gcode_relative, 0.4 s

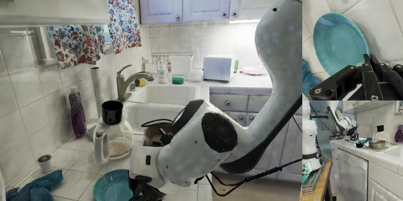R 473 307 31, 61 5 -79, -79 3 -61, 2. Camera 161 569 464, 62 -70 -35, -76 -65 -5

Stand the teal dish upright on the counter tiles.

G91 G1 X-0.3 Y-0.2 Z0.4 A-0.1 B-0.1 C0.0 S17.8
